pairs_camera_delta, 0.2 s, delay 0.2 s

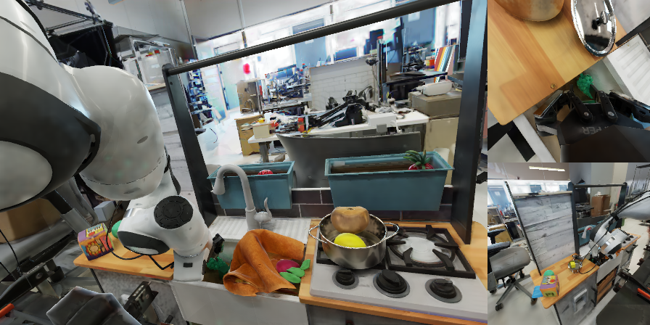R -106 305 717, 8 62 78, 72 -58 39, 46. Camera 537, -20 -93 -31

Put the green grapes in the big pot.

position x=+19 y=+11 z=+19 rotation rx=+1.3 ry=+1.1 rz=-0.3 grip=+1
